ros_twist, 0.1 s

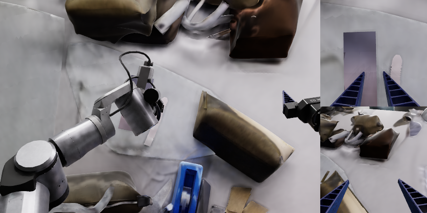R 538 -315 237, 78 23 -58, 27 -96 -3, 103. L 533 102 35, 42 -3 -91, -9 -100 -1, 40. Camera 144 17 1126, 33 3 -94, 10 -99 0

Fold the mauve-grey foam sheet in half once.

right_twist: {linear: {x: 0.000, y: 0.000, z: 0.000}, angular: {x: 0.00, y: 0.00, z: 0.00}}
right_gripper: {position: 0.103}
left_twist: {linear: {x: -0.047, y: 0.040, z: 0.143}, angular: {x: 0.00, y: 0.00, z: 0.00}}
left_gripper: {position: 0.062}
